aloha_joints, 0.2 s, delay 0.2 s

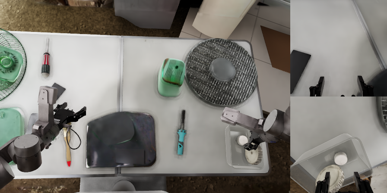R joints 35 100 -68 -121 16 49 46, 227 -462 98, -2 -18 -98, 86 -50 7, 51. L joints 17 58 31 -127 -66 22 32, 347 183 67, 65 -29 -70, -24 -96 17, 70. Camera 147 -15 878, 29 -8 -95, -1 -100 8
[0.290, 1.005, 0.532, -2.212, -1.144, 0.385, 0.561, 1.00, 0.616, 1.751, -1.179, -2.105, 0.282, 0.863, 0.810, 0.73]

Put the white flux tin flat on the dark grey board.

[0.290, 1.005, 0.532, -2.212, -1.144, 0.385, 0.561, 1.00, 0.564, 1.650, -1.238, -1.996, 0.292, 0.827, 0.691, 0.73]
